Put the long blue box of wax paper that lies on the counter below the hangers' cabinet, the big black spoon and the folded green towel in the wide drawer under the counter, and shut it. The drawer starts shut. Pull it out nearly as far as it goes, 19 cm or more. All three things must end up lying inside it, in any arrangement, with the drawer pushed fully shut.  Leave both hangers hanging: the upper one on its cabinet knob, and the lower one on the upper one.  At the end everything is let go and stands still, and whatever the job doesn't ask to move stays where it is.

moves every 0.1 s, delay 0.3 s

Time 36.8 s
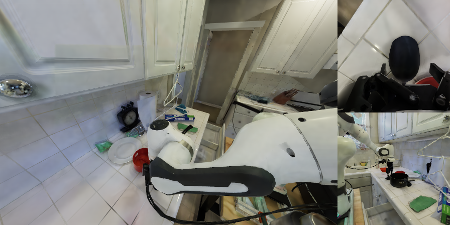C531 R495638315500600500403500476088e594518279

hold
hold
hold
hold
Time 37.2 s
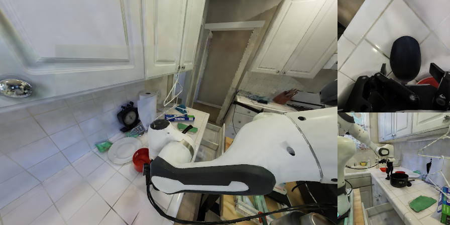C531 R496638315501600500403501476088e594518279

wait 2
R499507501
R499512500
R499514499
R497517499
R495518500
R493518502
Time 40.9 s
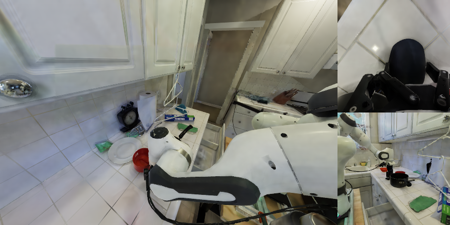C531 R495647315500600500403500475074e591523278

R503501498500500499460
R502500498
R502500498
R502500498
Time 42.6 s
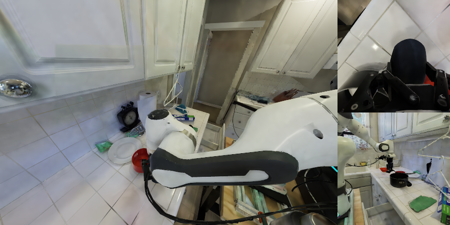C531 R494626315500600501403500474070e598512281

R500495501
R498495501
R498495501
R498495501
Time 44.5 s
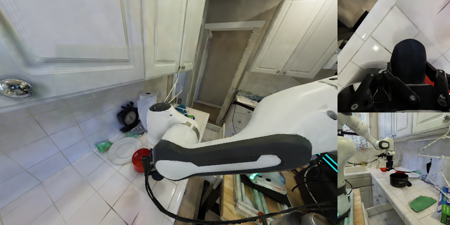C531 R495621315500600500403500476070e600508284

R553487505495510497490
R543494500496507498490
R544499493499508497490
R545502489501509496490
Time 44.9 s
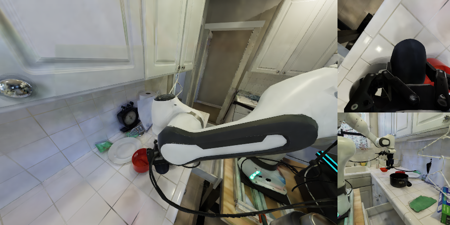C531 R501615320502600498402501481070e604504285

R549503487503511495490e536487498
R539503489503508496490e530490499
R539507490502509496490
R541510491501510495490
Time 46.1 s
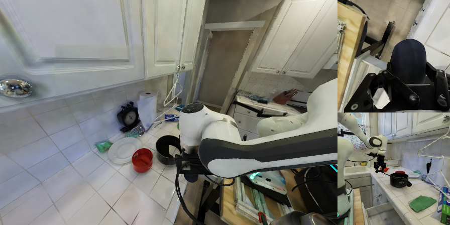C531 R537620314518598497402519508070e624496284

R534525505494508500490e504490513
R526520505495506502490e503490512
R525523506496505503490
R526526507496504505490
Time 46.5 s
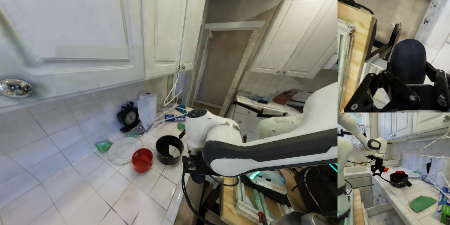C531 R548626315524597493404524515070e626496284

R530530508496504505490
R524525509497502505490
R524526511497501506490
R524528514497501507490
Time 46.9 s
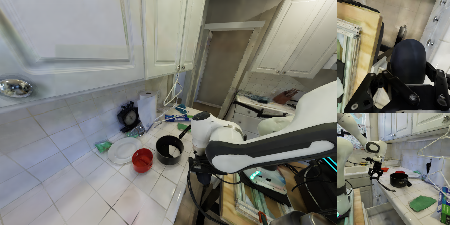C531 R557632316525596487406527520070e626494287

R527532517497501507490
R522527517498501506490
R520527521498499506490
R518528525498498507490
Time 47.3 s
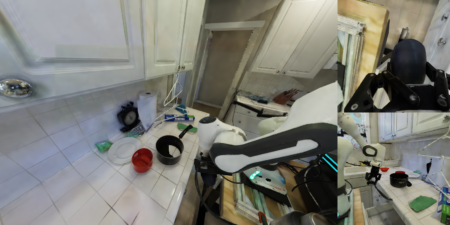C531 R566640317524596483406527520070e625493289

R521532529499497508490
R517526528500497507490
R517526533501495507490
R516527538502493508490
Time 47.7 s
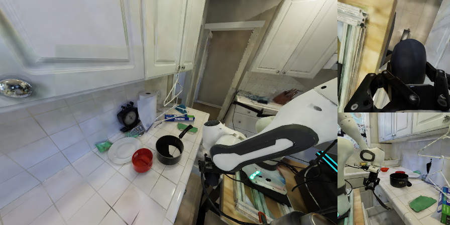C531 R574648320522595479405525518070e619492292

R518532545503491508490
R516527545505492506490
R519527551507490506490
R520527553508487507490
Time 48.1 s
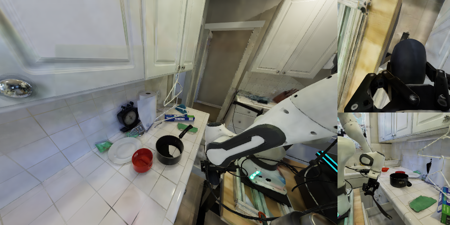C531 R579654324517595474403521513070e610495293

R522529555508485508490e461540483
R524530560510482508490e459545483
R524530563511481509490
R520525558511483507490
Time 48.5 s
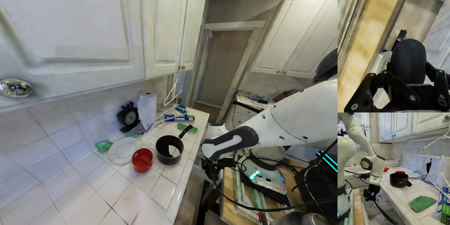C531 R582661332513596476401514503070e601501291

R513529556511484506490
R507533556511484505490
R503538557511484505490e458567488
R502541556511486504490e459569492
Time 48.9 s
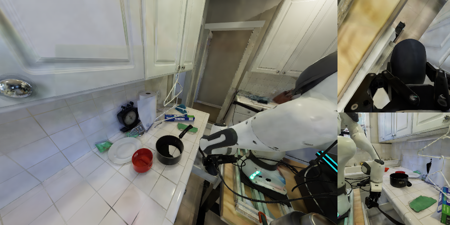C531 R587667343506598481401504488070e592510289

R502540551511489502490
R502536546510491500490
R503531540510493499490
R505524533509495499490
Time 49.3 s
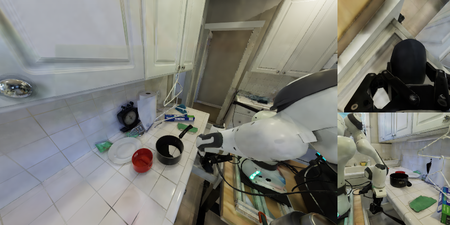C531 R584676352501599485403498475070e583522287

R509521529509496499490
R512518526509496499490
R513517524508497500490
R514516524508497500490
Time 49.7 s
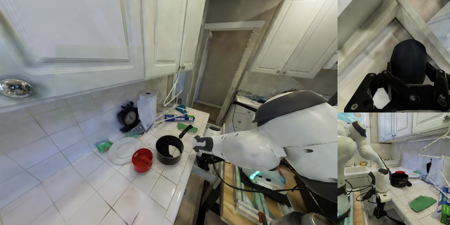C531 R581683357501599488405497469070e578533286

R514515525508497499490
R514515525508497499490
R513514525508497499490
R513512524507498499490e493521501
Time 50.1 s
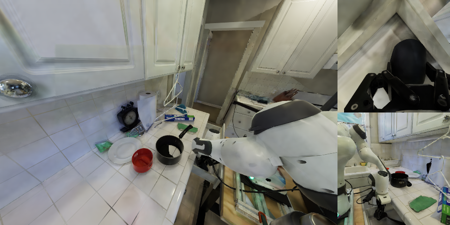C531 R581687358500600490406497467070e577537285

R514509524507498499490e493517502
R514506523507499499490
R514504523507499499490
R514503523507499499490
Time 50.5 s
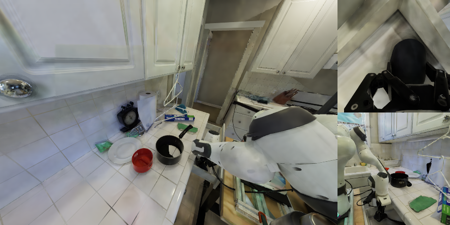C531 R581690358500600491406497466070e576540284

R514503523507499499490
R514502522507499499490
R511501517505499499490
R506500509503499499490
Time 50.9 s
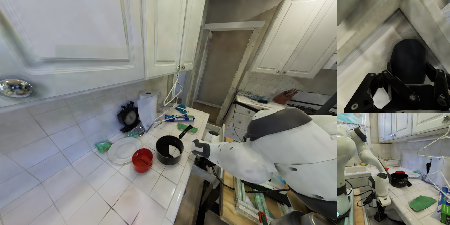C531 R581690359500600492406497465070e576542284

R501499503
R498499499
R497499497
R497499497
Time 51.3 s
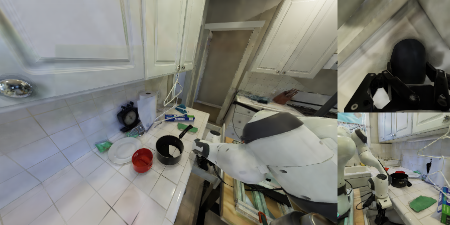C531 R585691365501600497407500464070e575545285

R498498497
R499498498
R500498498
R500498498
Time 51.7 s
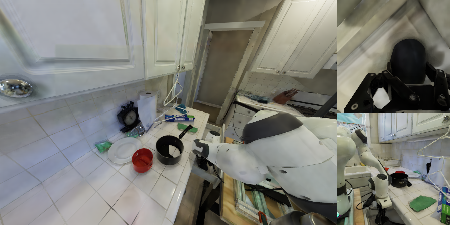C531 R585691365501600497407500464070e575545285

R500498498
R500498498
R500498498500501500518
R500498498500501500518
R500498498500501500518
R501498499500501500513
R502499499500501500505
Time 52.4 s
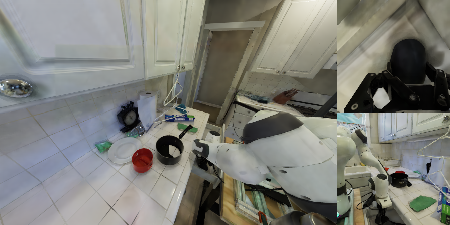C531 R584691364501600497407500464072e575545285

R502499500
hold
hold
hold
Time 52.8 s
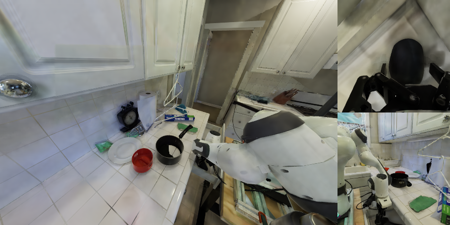C531 R584691364501600497407500464088e575544285

hold
hold
hold
R499487500
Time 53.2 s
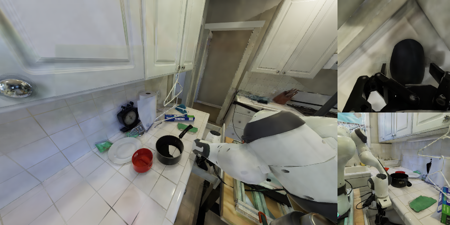C531 R585691364501600498406500465088e575543284

R499474500
R509456499499498500500
R519443497499495500500
R527435506497490500500
R531432515495484500500e516430528
R522434529493480499485e507435541
R510437539492479500485
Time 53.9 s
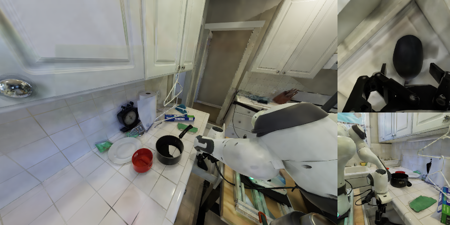C531 R587681366501600499407501463088e578536284

R499439544492479502477
R494441546493478504486
R488445549495477504481
R483449552496476504487e500475534
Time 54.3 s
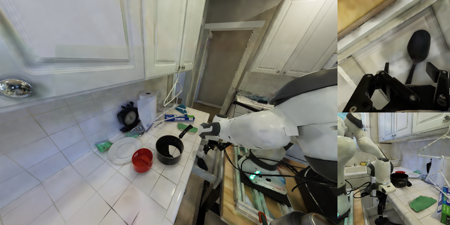C531 R594661377505600499415504447075e583521289

R475462549497478503483e494484533
R469472548498481503489
R467479545498483502492
R474485536498487501500
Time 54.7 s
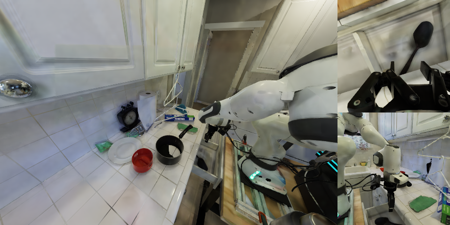C531 R592644391503600497428501431056e584511298

R474488536498487501500
R472490537499487501500
R469491541499486501500
R474494535499488500500e486503531
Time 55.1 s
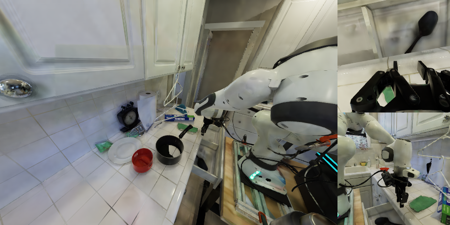C531 R584639403502600498438500421046e581509305

R473496537498488499500e485504534
R474498536498488499500
R472499536498488500500
R475499533498489500500
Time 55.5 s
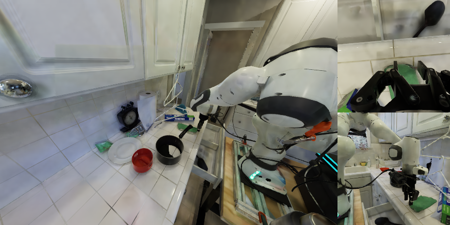C531 R577636412500600500446500416046e578510311

R481499526498490500500
R485500522498491499500
R488501518498492499500
R489501516498493498500
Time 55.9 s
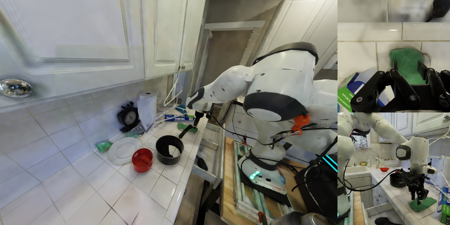C531 R570636421500600501453501412046e575511318

R491501515498493498500
R492502514498493498500e493506516
R494502514498493498500e493506516
R494502514498494498500
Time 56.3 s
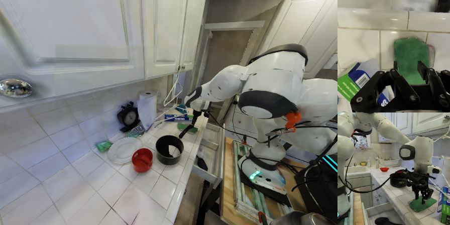C531 R566636425499600501457501410046e574511322

R494502515498494498500
R496502512498495498500
R497502510498495498500
R499502507498496498500
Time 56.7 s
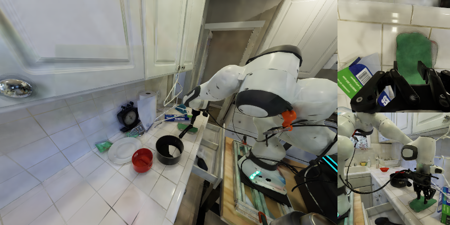C531 R564636427498600501459501409046e574512324

R500502506498496497500
R500502506498496497500
R501502506498496497500
R501502505498497498500
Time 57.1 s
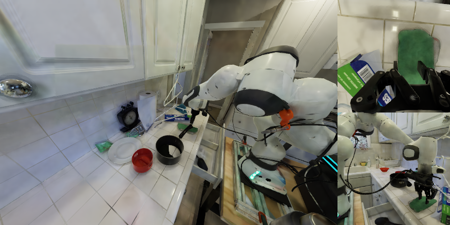C531 R563636428498600501460501408046e573512325

R501501505
R502501503
hold
hold
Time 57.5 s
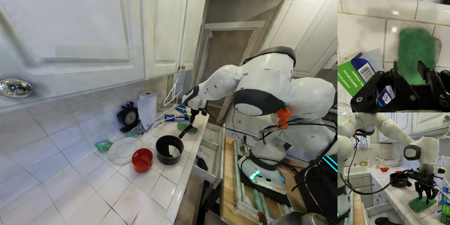C531 R563636429499600500462500407046e573512326

hold
hold
hold
R499499498
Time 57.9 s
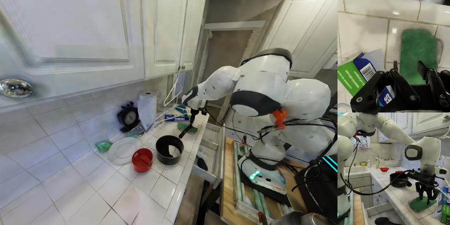C531 R564636430500600499463499407046e572514327

R499499498
R499499498
R499499499
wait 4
R500506500
R500512500
R500516500
R501516501
R502516504
R502516506
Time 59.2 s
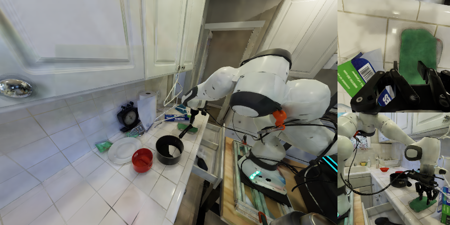C531 R563637429500600499464499407046e572514327

R502516507
R501516508
R501515509503499500500
R500514510503498500500
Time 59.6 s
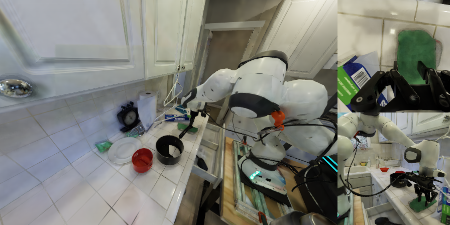C531 R563640428500600497463498407046e571515327

R500511510503498500500
R500509510503498500500
R499507510
R499506510e499501509
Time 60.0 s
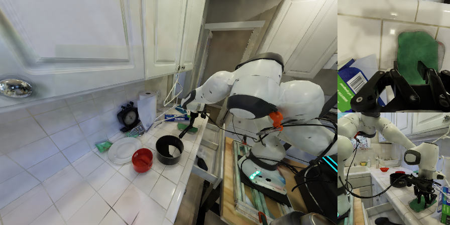C531 R563643427501600498462498407046e570516328

R499505510e499501509
R499505510
R499504507
R499503505
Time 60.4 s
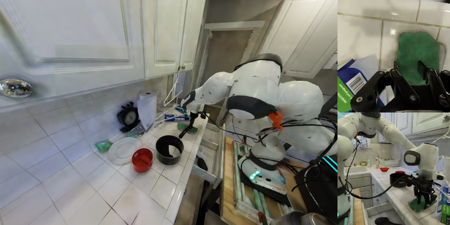C531 R564644428501600498463499407046e570517328

R500503502
R500503500
R500502498
R500502498
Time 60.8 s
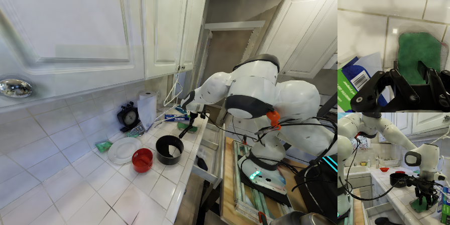C531 R563645430501600500464500407046e569517330

R500502498
R500502498
R500502498
R500502497
R500502497
R500502497
R500502497499501500460
R500502497499501500460
R500502497499501500460
R501503496499501500465
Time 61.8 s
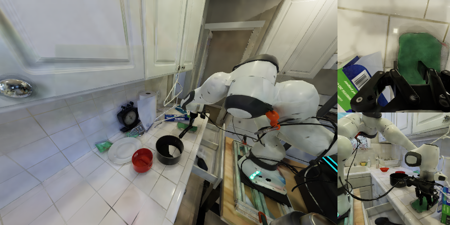C531 R563645431501600500464501407045e569517330

R500503493498500500474
R499504490498500500483
R498504489498500500491
R499503490498500500491
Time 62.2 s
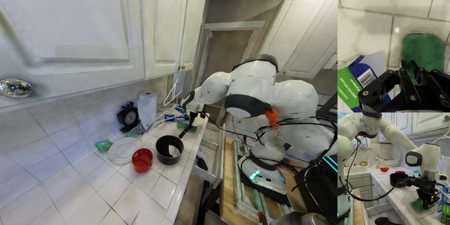C531 R564644433500600502463502407013e569517331

R499502490498500500491
R499502490
R499502490
R499502490
R499502490
R500493490
R500483489
R502470488
R505458487
R511446485
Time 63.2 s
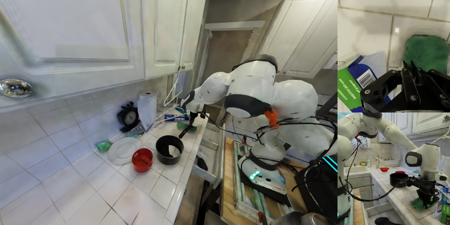C531 R564644432500600502464502407009e569517330

R515439483497502501491e537455480
R517444481496502502491e539455482
R517451479496503502491
R513468481495503503491
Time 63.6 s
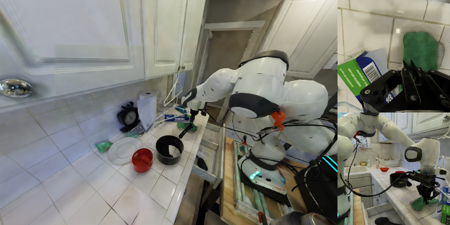C531 R564636432502600503466504406009e572514326

R509481484496503502491
R507490486496502501491
R506493489497502500491
R505492491497502499491
